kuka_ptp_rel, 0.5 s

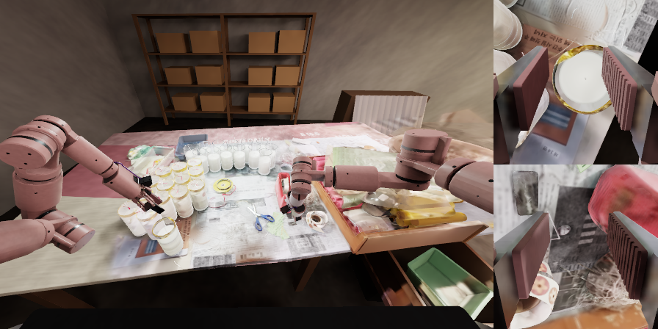R joints -13 82 5 -67 52 82 -31, 540 -206 73, 44 -16 -88, 87 33 37, 37. L joints -129 -73 105 -134 -59 128 -16, 432 302 249, 18 -30 -94, -86 -50 -1, 35. Torso joints 135. Base. Camera 53 2 703, 80 0 -60, -1 -100 0

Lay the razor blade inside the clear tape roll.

R: PTP_REL {A1 -2.03, A2 -1.81, A3 8.52, A4 21.36, A5 18.94, A6 -1.01, A7 -21.69}
R: GRIP(38.2)
L: GRIP(36.1)
